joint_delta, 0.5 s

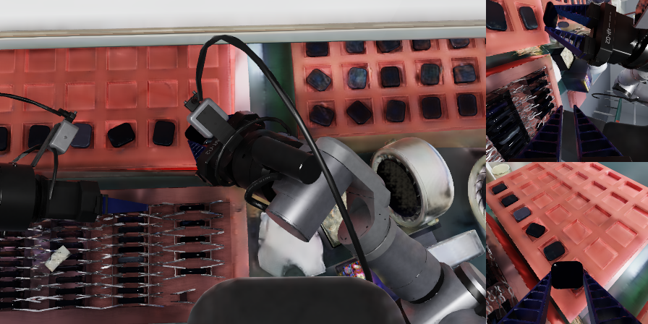R joints -28 -15 34 -115 -25 73 -88, 387 70 100, 46 59 -67, 77 -63 -3, 42. L joints -2 60 -2 -112 114 73 85, 264 156 161, 4 -85 -53, -15 -52 84, 17. Camera 142 9 1062, 20 0 -98, -2 -100 0

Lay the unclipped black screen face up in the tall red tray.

R394559530622625560741458 L500500500500500500500499
